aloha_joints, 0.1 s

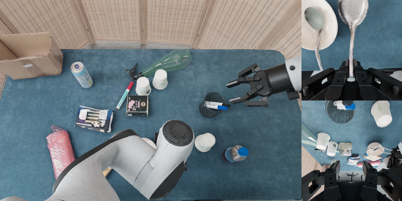R joints -23 -9 1 -136 41 100 2, 417 -253 273, -5 71 -70, -100 -7 -1, 45. L joints -29 -11 -29 -159 -25 140 -82, 170 -52 106, -22 0 -97, 2 -100 0, 8. Camera 148 10 848, 37 0 -93, 5 -100 1
[-0.500, -0.186, -0.511, -2.775, -0.441, 2.438, -1.431, 0.09, -0.401, -0.152, 0.014, -2.370, 0.709, 1.749, 0.028, 0.53]

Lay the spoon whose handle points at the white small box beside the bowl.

[-0.501, -0.123, -0.556, -2.720, -0.401, 2.482, -1.556, 0.00, -0.401, -0.152, 0.014, -2.370, 0.709, 1.749, 0.028, 0.53]
